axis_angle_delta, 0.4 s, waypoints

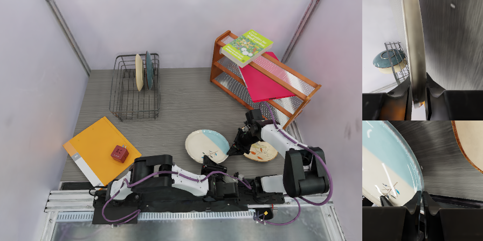R 184 -196 68, 10 42 -90, -46 -79 -42, 5. L 152 -86 67, 89 -16 -42, -40 11 -91, 12. Camera -194 16 980, 52 1 -85, -2 -100 -2

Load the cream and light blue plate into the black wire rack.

right position: 0.0 -0.3 0.3; rotation: -0.50 -0.81 0.31 1.3; gripper: 3.7
left position: 0.0 0.0 0.1; rotation: -0.98 -0.19 0.01 0.9; gripper: 0.0
